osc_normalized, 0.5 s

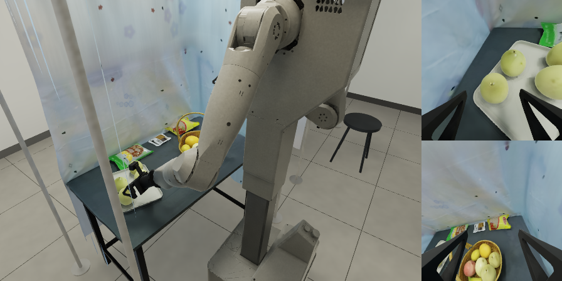R 446 -255 407, 94 -3 -34, -14 -94 -31, 89. L 472 422 107, 78 31 -55, 25 -95 -18, 89. Base. Camera -370 951 1003, 49 -67 -56, -81 -59 0

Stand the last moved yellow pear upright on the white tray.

[0.000, 0.000, 0.000, 0.000, 0.000, 0.000, -0.98, -0.018, -0.003, -0.018, -0.003, 0.008, -0.003, -1.00, 0.000, 0.000, 0.000]
